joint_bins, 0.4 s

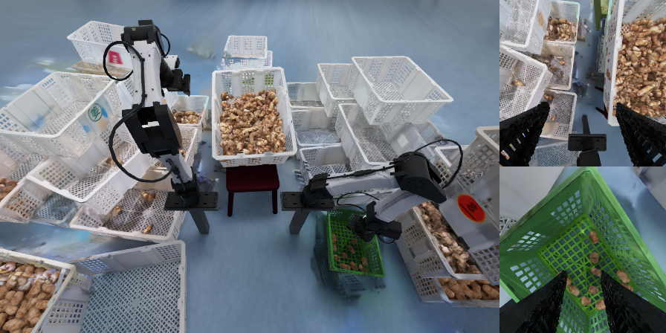R joints -111 138 39 17 -18 -63, -48 -495 122, 24 -22 -95, -72 -69 -2, 48. L joints 13 78 100 -85 7 10, 276 275 619, 47 -2 -88, 1 -100 2, 94. Camera -404 7 1039, 62 -1 -78, 0 -100 1

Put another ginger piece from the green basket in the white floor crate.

119 158 145 145 120 120 131 128 128 128 128 128 128 255
